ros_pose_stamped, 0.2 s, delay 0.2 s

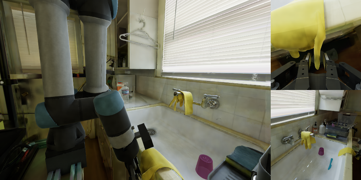R 220 -282 -17, 29 -10 -95, -31 -95 0, 28. Camera 70 -549 338, 45 88 -18, 89 -45 1
pose: {position: {x: 0.2198, y: -0.2817, z: -0.0172}, orientation: {x: 0.975, y: -0.158, z: 0.154, w: 0.024}}
gripper: {position: 0.0281}

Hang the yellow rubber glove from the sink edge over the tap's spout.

pose: {position: {x: 0.2205, y: -0.2815, z: -0.0207}, orientation: {x: 0.975, y: -0.158, z: 0.154, w: 0.023}}
gripper: {position: 0.0001}
